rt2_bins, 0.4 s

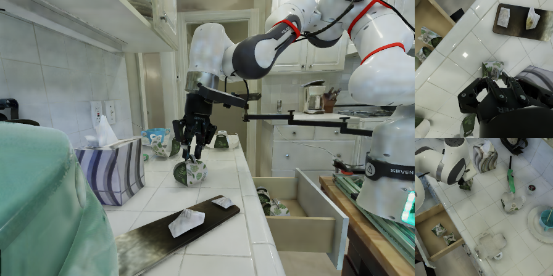R 532 25 288, 15 15 -98, 66 72 22, 37. Camera 428 550 450, 11 -97 -21, -99 -11 -2

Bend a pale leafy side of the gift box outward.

0 127 129 128 130 128 130 153
